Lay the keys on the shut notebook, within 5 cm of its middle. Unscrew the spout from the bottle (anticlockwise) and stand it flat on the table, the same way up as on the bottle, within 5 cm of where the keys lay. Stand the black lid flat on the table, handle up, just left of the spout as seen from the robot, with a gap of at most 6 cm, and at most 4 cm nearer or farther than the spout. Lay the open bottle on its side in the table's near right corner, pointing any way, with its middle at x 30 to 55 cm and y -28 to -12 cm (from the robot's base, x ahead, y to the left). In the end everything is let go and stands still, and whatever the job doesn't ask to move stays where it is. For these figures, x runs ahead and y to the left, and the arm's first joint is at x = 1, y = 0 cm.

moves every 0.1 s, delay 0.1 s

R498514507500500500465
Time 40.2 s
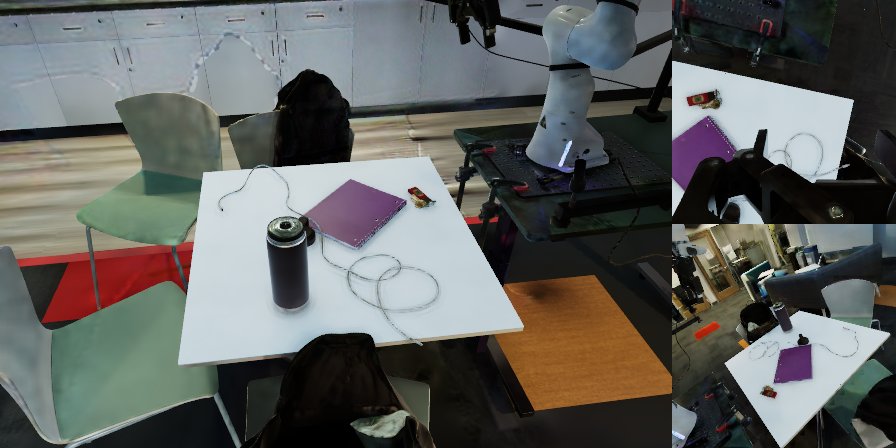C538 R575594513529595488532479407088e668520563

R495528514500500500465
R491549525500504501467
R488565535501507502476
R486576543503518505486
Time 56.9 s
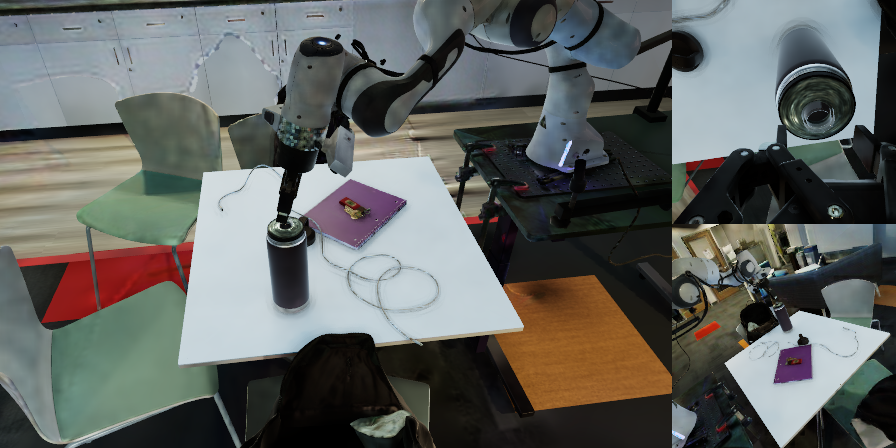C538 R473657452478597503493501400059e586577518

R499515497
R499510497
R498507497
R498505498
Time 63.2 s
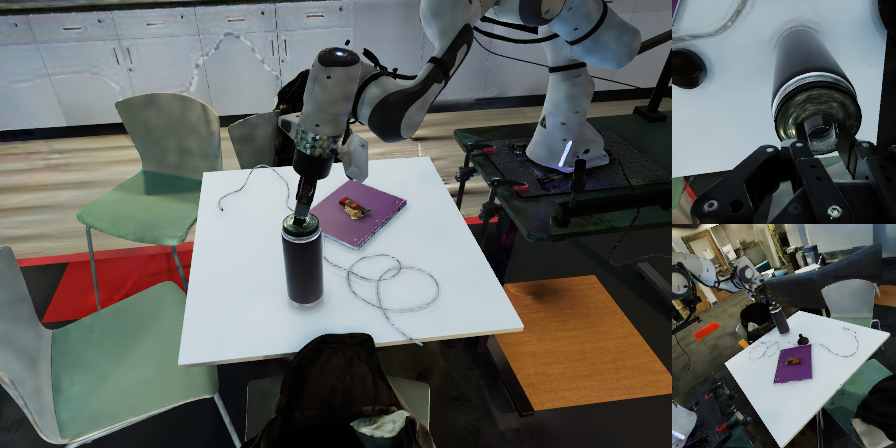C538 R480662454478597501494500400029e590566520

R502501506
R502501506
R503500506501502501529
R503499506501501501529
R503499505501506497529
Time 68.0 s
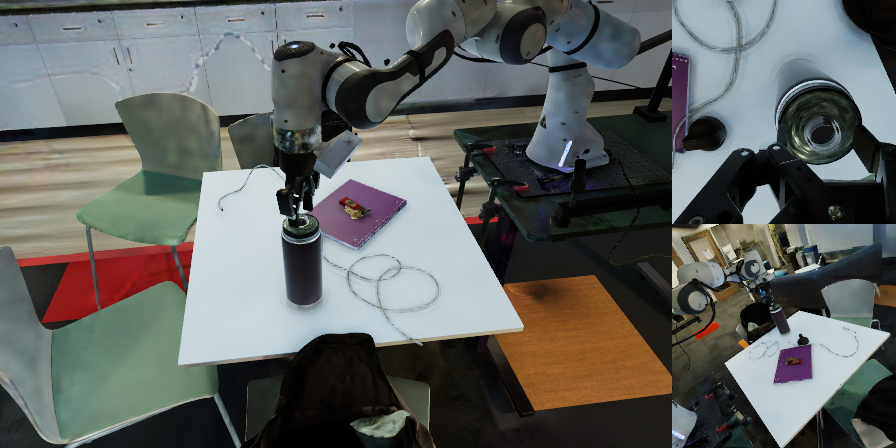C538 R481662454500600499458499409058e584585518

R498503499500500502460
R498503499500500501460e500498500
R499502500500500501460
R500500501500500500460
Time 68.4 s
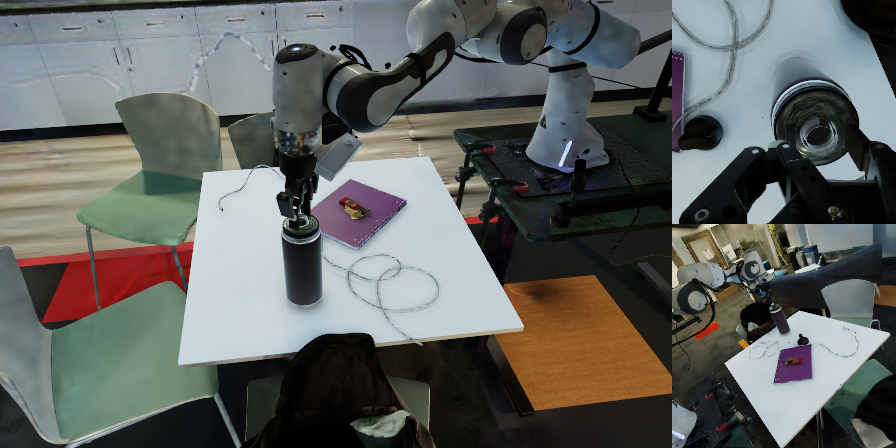C538 R481663453499600499459499409046e584585518

R500499501500501500463
R500499501500501500471
R500499501500501500471
R500499501500500500471
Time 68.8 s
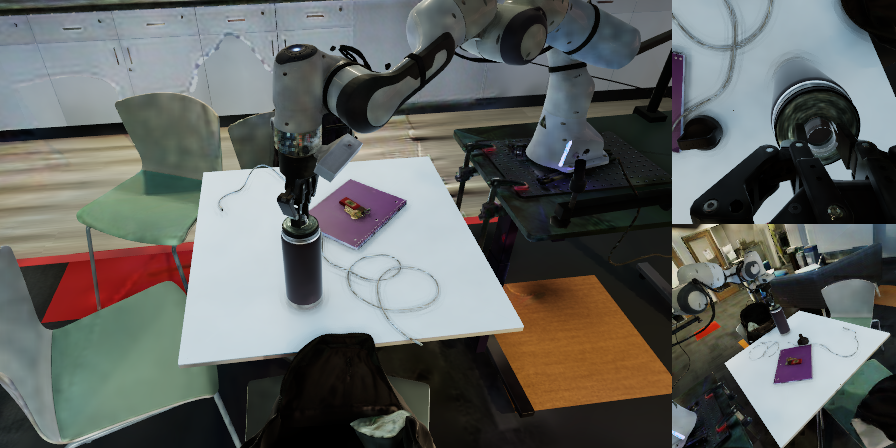C538 R481663453499600499459498409030e584585518

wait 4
R501502502
R502505502
R502508502
R503510503
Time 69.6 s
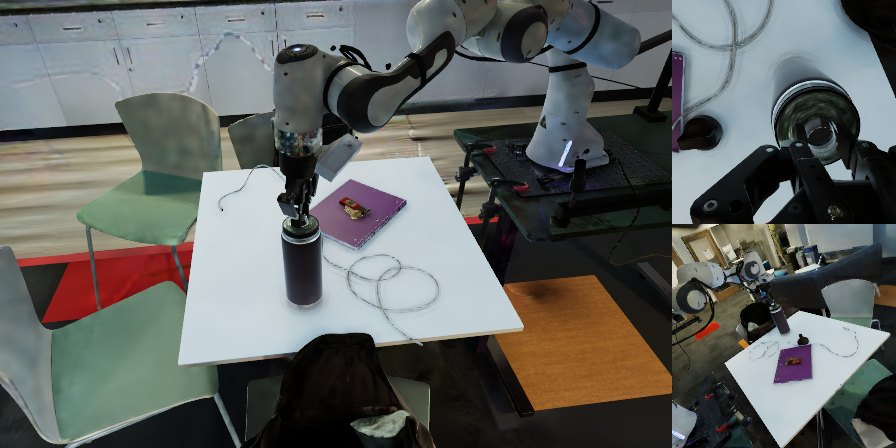C538 R481663454498600499459498409030e584584518

R502510503
R502510502
R502510502
R502510502
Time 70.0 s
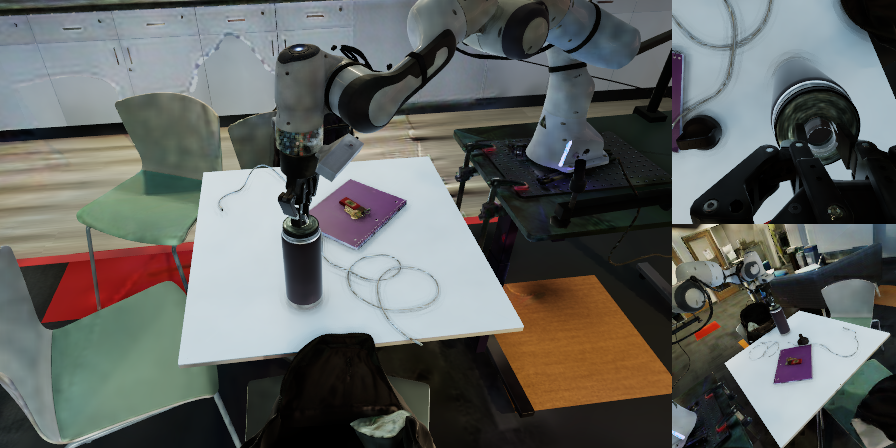C538 R481663454498600498459498409030e584582518

R502510502
R502510502
R502510502
R502509502
R502509502
R502509502
R502509502
R502510502
R502509502
R502509502501497499490
R502509502501494499490
R502510502501483499490
R502509502501474499490
R502509502502464500490
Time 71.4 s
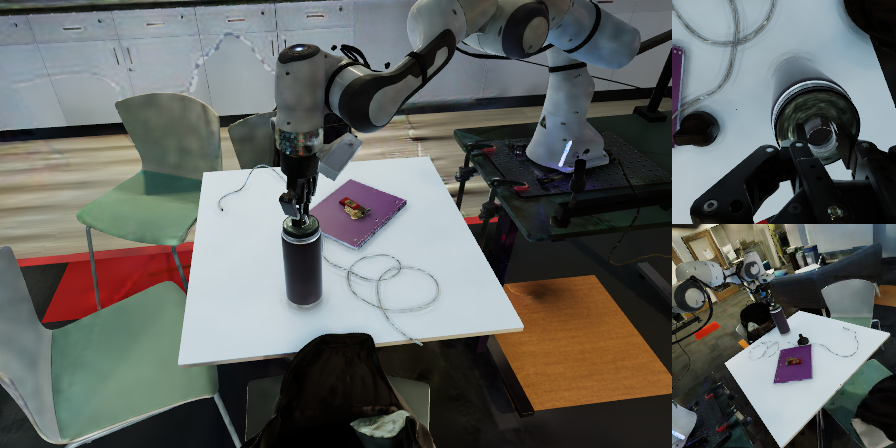C538 R481663454498600498466498406030e584582518

R502509502502457500490
R502509502502453500490
R502510502502452500490
R502510502502451499490
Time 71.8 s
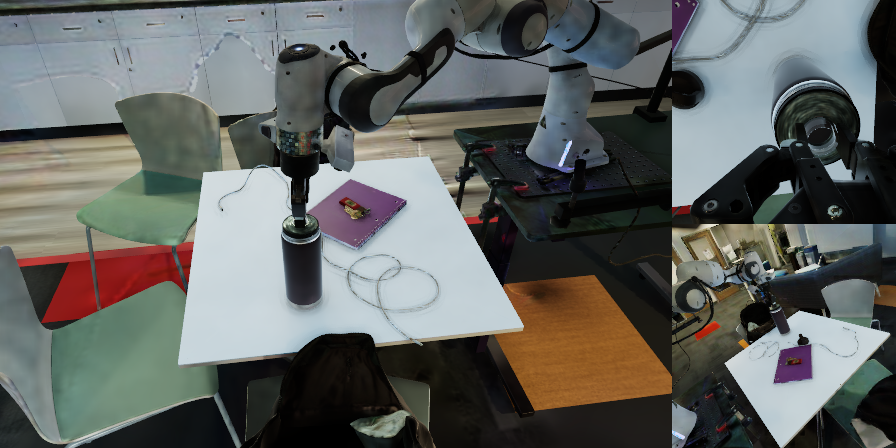C538 R481663454498600498500498400030e584582519

R502510502502451499490
R502510502502451499490
R502510502502451499490
R502510502502451499490
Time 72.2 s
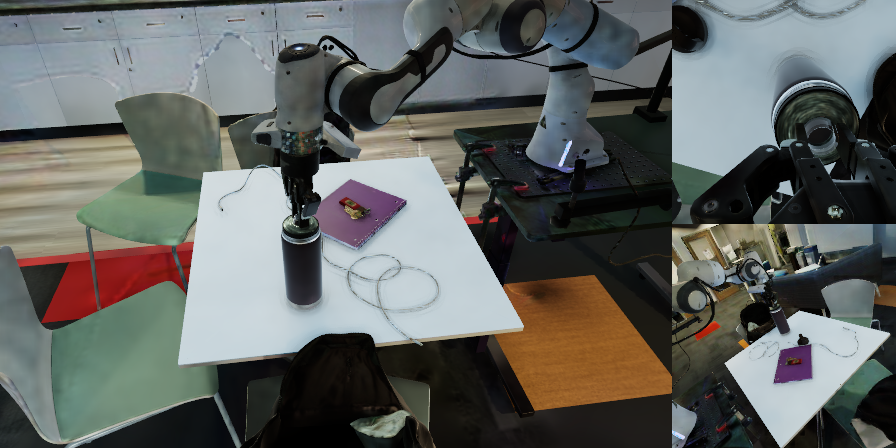C538 R481663454497600498552500415030e583582520

R502510502502451499490
R502510502502451499490
R502510503502451499490
R502510503502455499490
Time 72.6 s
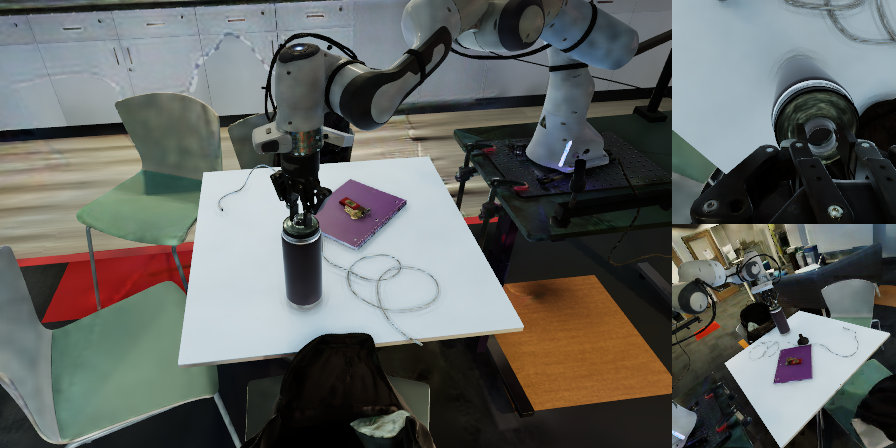C538 R481663453497600498586502449030e583582521

R501510503502459499490
R501510504502468498490
R500510505502476498490
R499510506502489498490
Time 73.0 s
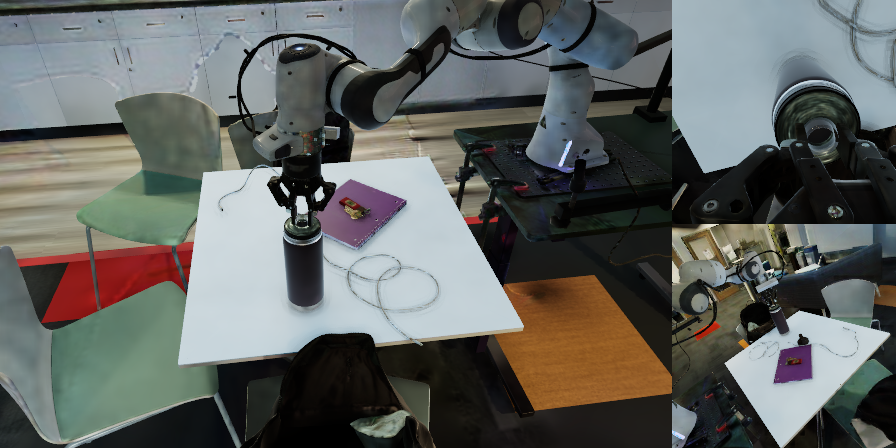C538 R482663453497600498599502486030e583582522

R497510506501498499490
R496507506501505499490
R495504505501510499490
R494502505501509499490
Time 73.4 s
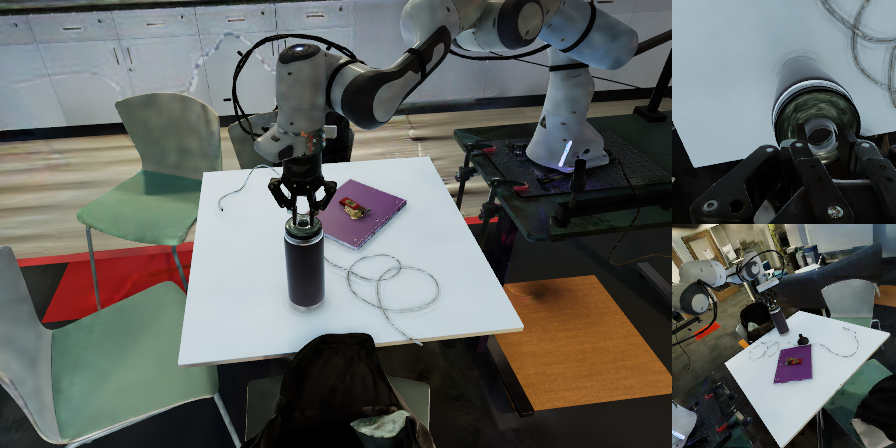C538 R482663453498600498599502490030e583582522

R494499504501506499490
R494493504501504500490
R494487503500503501490
R494478502499503502490
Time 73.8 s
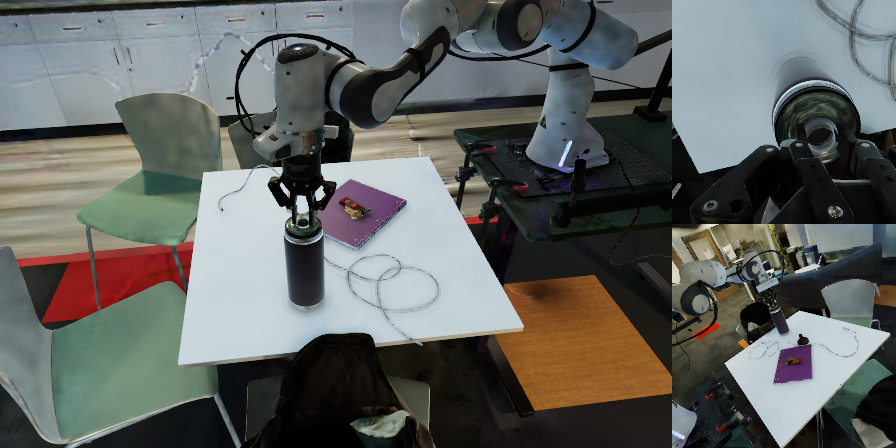C538 R482663453498600498599501485030e582583522

R494469502498502504490
R495471503498502504490
R496477504499502503490
R498485505e503487503
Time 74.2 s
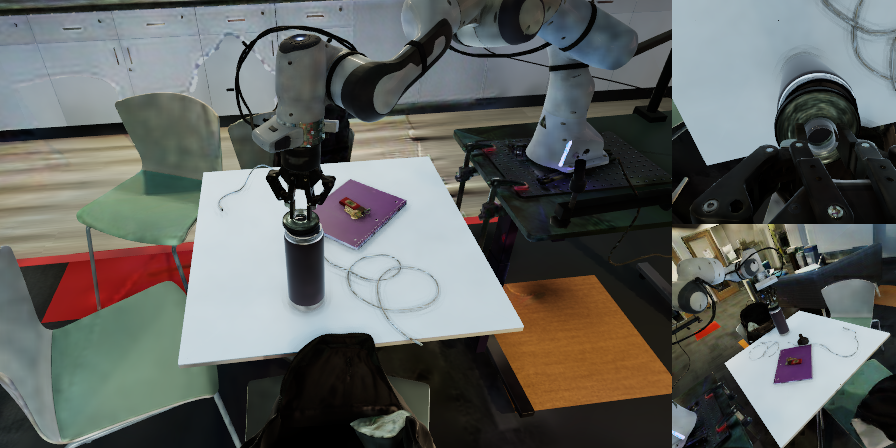C538 R481658453496600497599504485030e583580522

R498490503
R497493502
R497493502
R497493501
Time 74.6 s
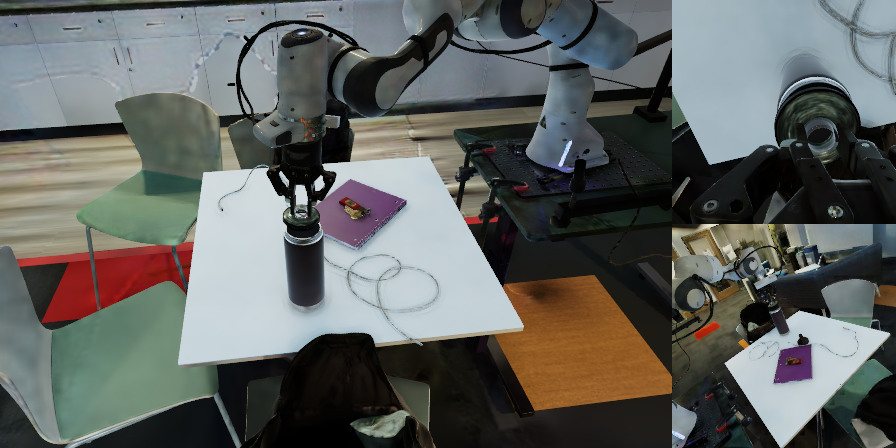C538 R481657453495600497599504484030e583577523

R498494500
R499496499
hold
hold
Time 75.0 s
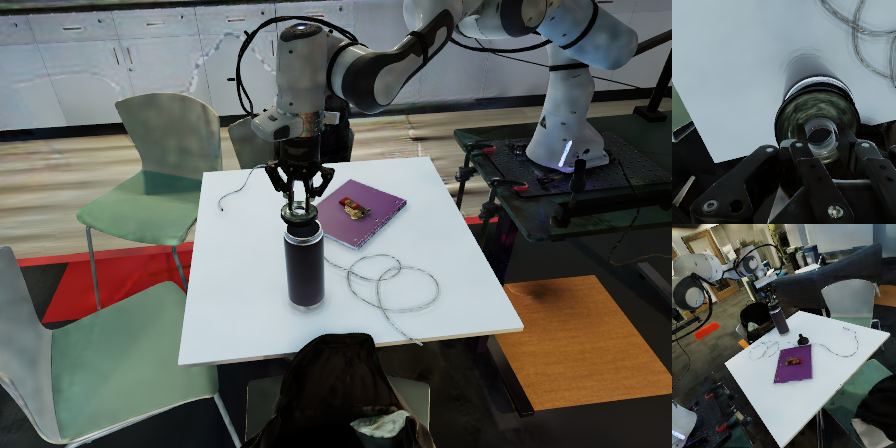C538 R481655454495600496598505483030e583576524

hold
hold
hold
hold
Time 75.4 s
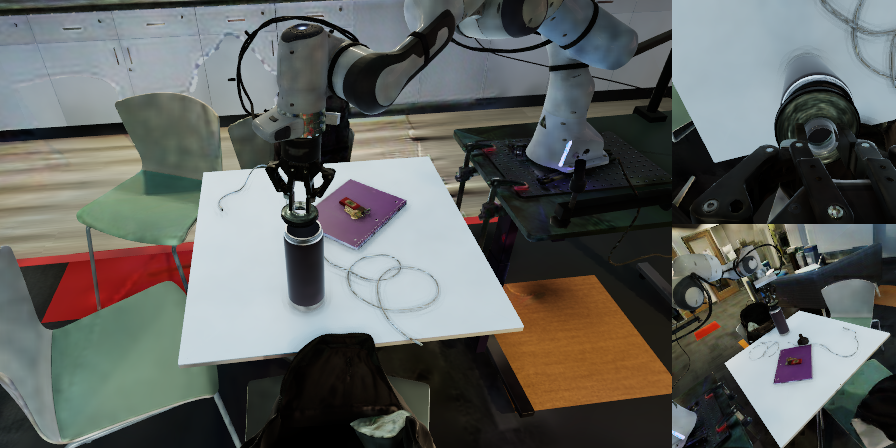C538 R481655453494600497598505483030e584575524

hold
R509498512
R519494524
R535492544
R550488561501501498490
R564491574501501497490
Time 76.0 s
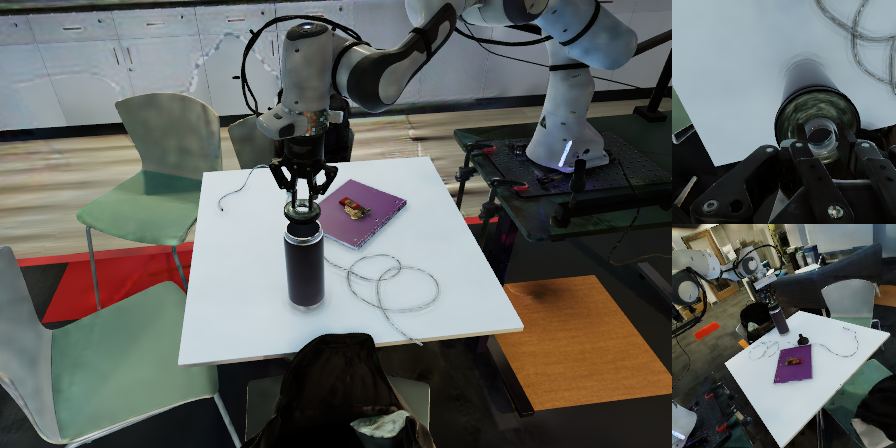C538 R482654458493600496598506482030e586568528

R581501581502500495490
R597525584504499493490
R610548584505497491490
R615566582506497490490
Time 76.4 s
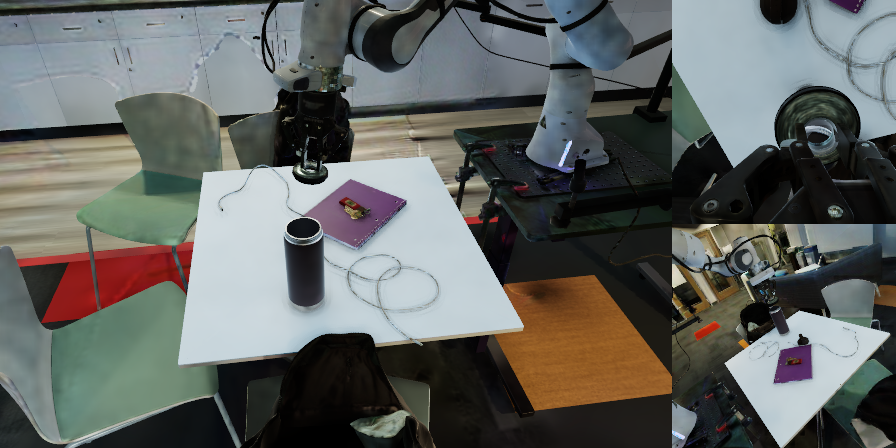C538 R486643475488599493597510477030e593548540

R612570579505496491490
R599563574503497494490
R580547568501497498490
R567536564
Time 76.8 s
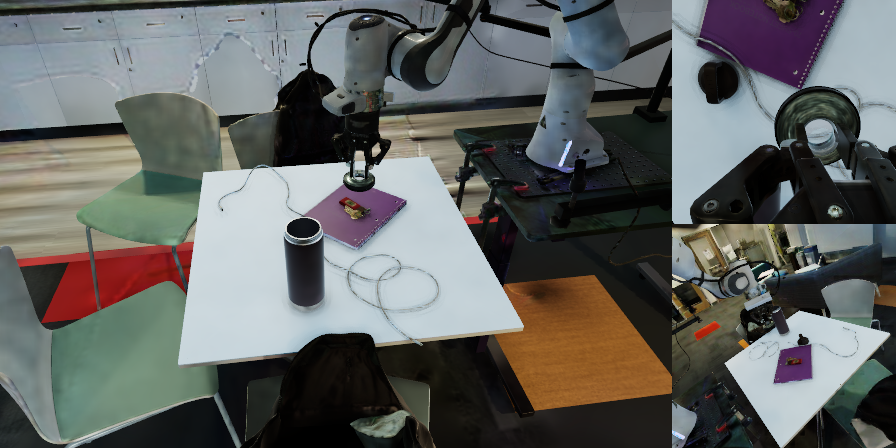C538 R516665501499600499597501476030e604536549

R561532562500498501490
R558532560
R556534558500498501490
R555535557500497501490
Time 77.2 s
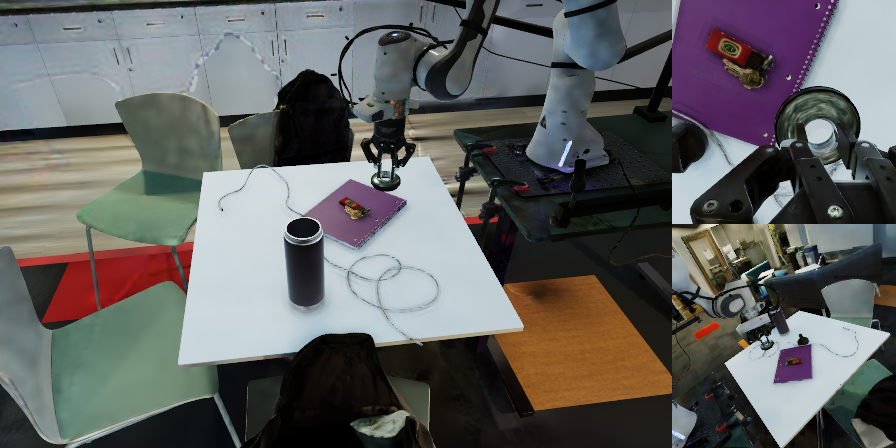C538 R534679521501600499597499474030e610532554

R553536557500497501490
R551538556501495502490
R548540555500495502490
R544546549500494502490
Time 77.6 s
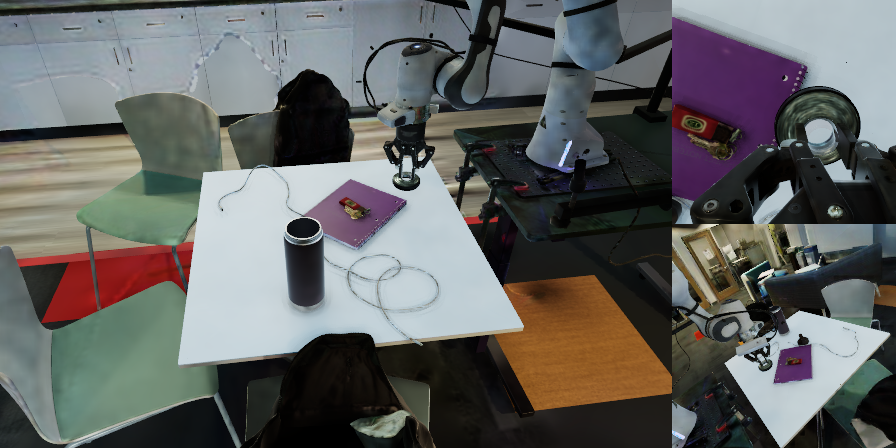C538 R550691541501600500596499472030e609532558

R540552544499494501490
R528551530499494501490
R518549515499494501490
R506541501499493501490
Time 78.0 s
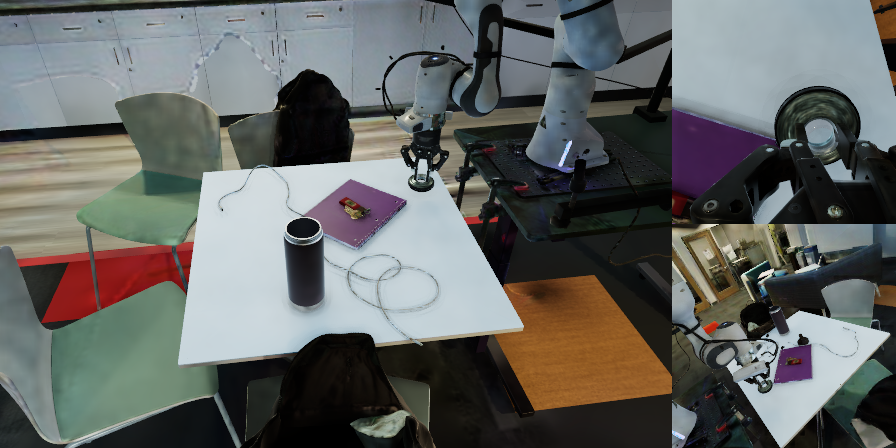C538 R564704557501600501596499471030e602537561

R498533493499493501490
R492525490499493501490
R490519491499494501490
R490513492499494501490
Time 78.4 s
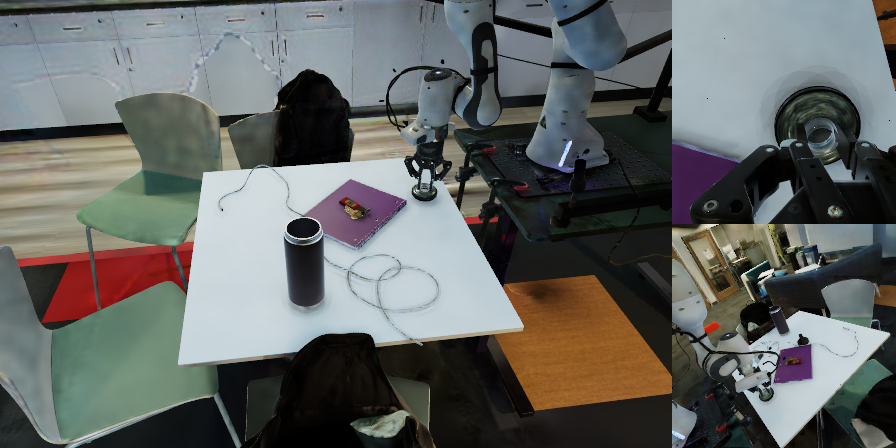C538 R566712558501600501596499472030e594544560

R491510492499495501490
R492507492499495502490
R493506492499495502490
R493505491499495501490
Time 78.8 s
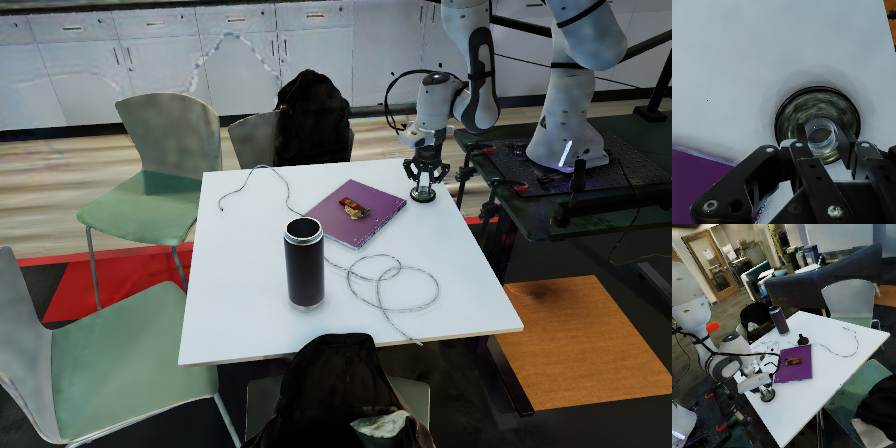C538 R566715558501600501596499472030e592546559

R494504491498495501490
R493503491498495501521
R494503491498495501521
R495503492499496501521
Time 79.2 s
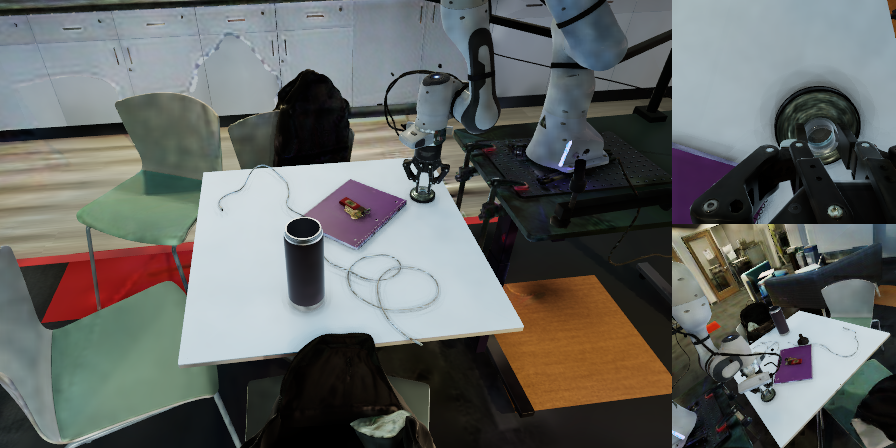C538 R565715558501600501596500473033e592547559

R497503493499497500514
R498503496499498500506
R499502498
hold
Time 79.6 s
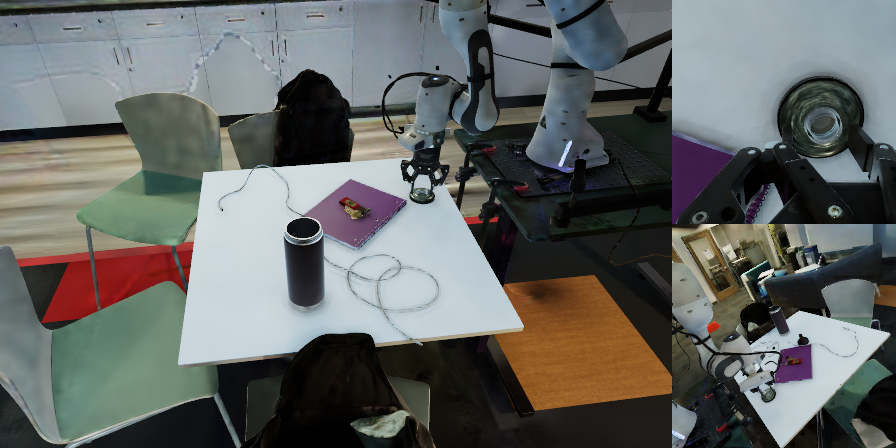C538 R564716556500600500597500476051e591548559

hold
R501499502
R501498501
hold
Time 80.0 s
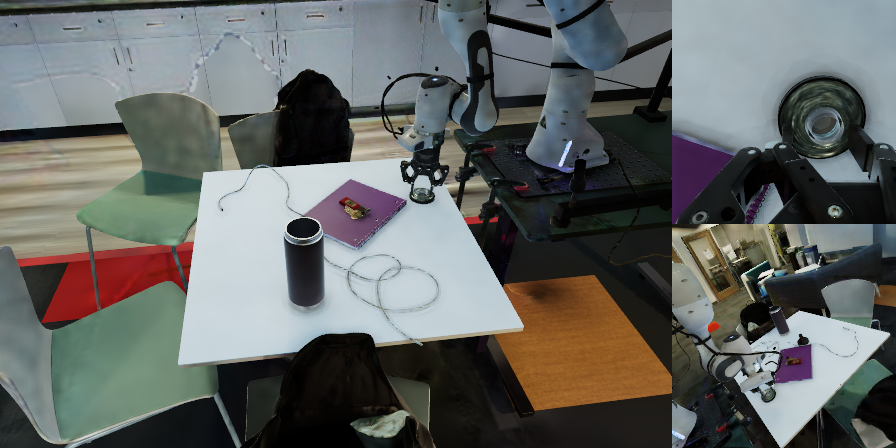C538 R564716556500600500597500477051e590548559

hold
hold
hold
hold
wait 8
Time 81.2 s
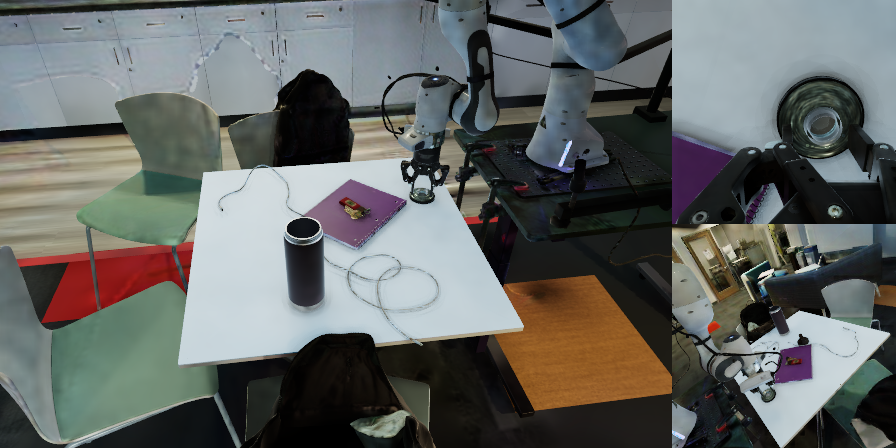C538 R564716556500600500597500476051e591548559

hold
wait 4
R497486499
R493471497
R474460486
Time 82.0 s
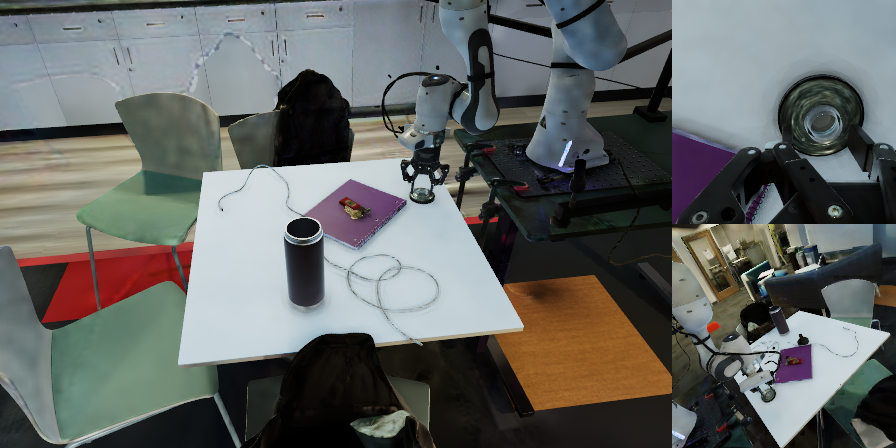C538 R563715555500600499597500476051e592547560

R457453478
R438458469501502499500
R426466463501503499500
R420479458501505499500
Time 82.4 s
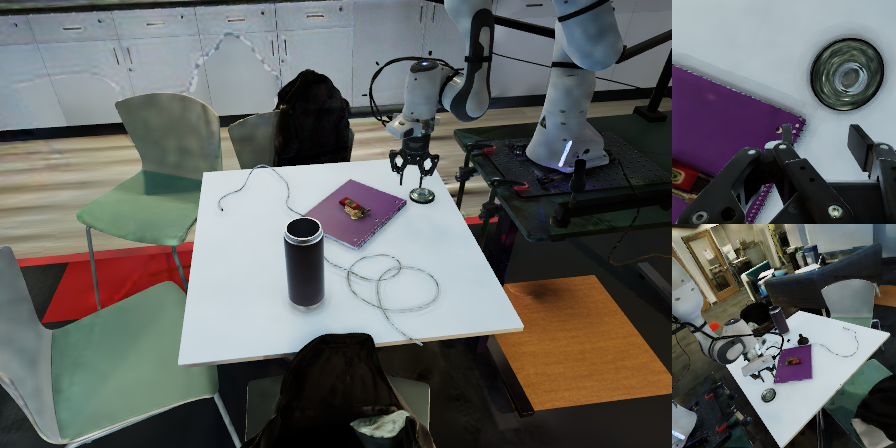C538 R551703549499600499598501478051e599539562

R419490453500505498500
R418498452500505497500
R416504449499505497500
R415508446499506497500
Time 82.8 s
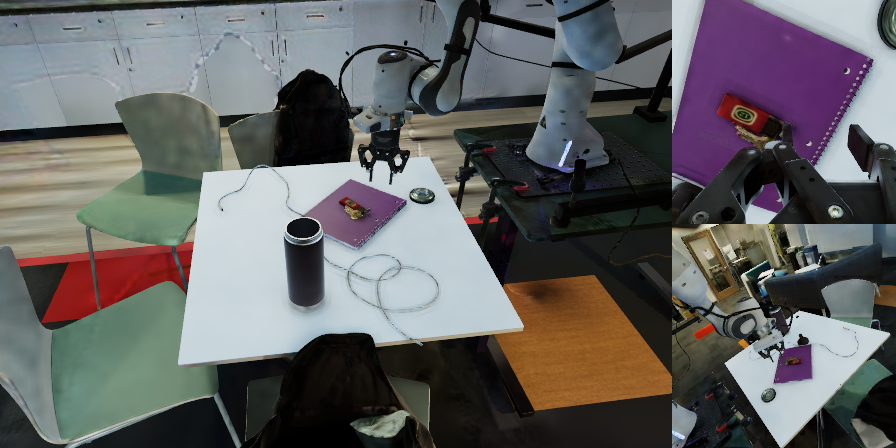C538 R528694538497600501597503476051e598540559

R414510445499506497500
R414511444499506497500
R413511444499505497500
R416511445499504496500
